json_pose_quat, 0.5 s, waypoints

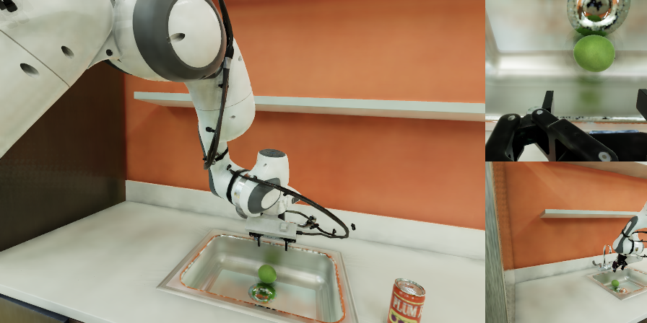R 648 -269 29, 33 -3 -94, -3 100 -4, 80. Camera -72 -363 427, 95 28 -17, 29 -95 6
{"arm": {"position": [0.648, -0.269, 0.029], "rotation": [0.168, -0.020, 0.986, -0.017], "gripper": 0.080}}

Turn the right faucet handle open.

{"arm": {"position": [0.653, -0.311, 0.111], "rotation": [0.169, -0.232, 0.955, -0.070], "gripper": 0.040}}
